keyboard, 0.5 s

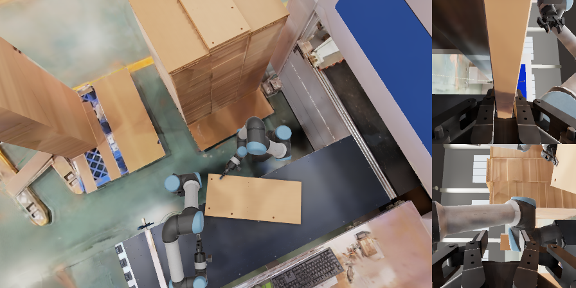R -116 1691 -278, -8 0 100, 1 100 0, 44. L 42 1928 125, -64 0 -77, 0 -100 0, 18. Camera 1941, 0 98 20, 100 0 0

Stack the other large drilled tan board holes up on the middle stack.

R> d25 f10 w6 k1 q1 L> a3 w26 e2 x18
